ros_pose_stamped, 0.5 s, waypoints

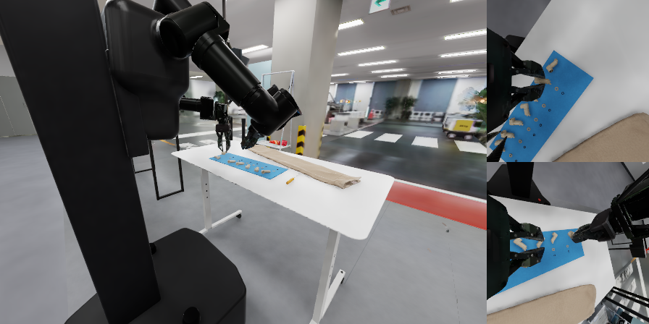R 400 -24 104, -2 64 -77, 98 -13 -13, 17. L 380 131 61, 0 -3 -100, 63 -78 2, 15. Camera -281 -703 361, 66 67 -33, 71 -70 0
right_pose: {position: {x: 0.4003, y: -0.0241, z: 0.1041}, orientation: {x: -0.722, y: -0.603, z: -0.210, w: 0.266}}
right_gripper: {position: 0.0174}
left_pose: {position: {x: 0.3805, y: 0.1315, z: 0.0613}, orientation: {x: 0.943, y: 0.332, z: -0.004, w: 0.014}}
left_gripper: {position: 0.0151}

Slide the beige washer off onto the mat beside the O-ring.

right_pose: {position: {x: 0.4003, y: -0.0241, z: 0.1041}, orientation: {x: -0.723, y: -0.602, z: -0.209, w: 0.266}}
right_gripper: {position: 0.0197}
left_pose: {position: {x: 0.3707, y: 0.1182, z: 0.0247}, orientation: {x: 0.937, y: 0.349, z: -0.001, w: -0.002}}
left_gripper: {position: 0.0000}
